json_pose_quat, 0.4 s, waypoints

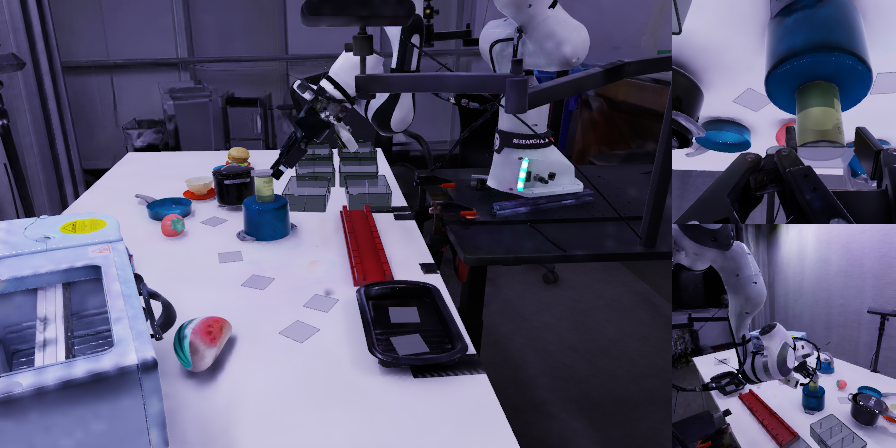R 580 58 150, 63 6 -78, -10 99 0, 48. Camera 500 1313 534, -4 -92 -38, -100 5 0
{"arm": {"position": [0.580, 0.058, 0.150], "rotation": [0.333, -0.049, 0.942, 0.015], "gripper": 0.048}}

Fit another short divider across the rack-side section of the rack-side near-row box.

{"arm": {"position": [0.552, 0.041, 0.190], "rotation": [0.230, -0.044, 0.972, 0.009], "gripper": 0.035}}
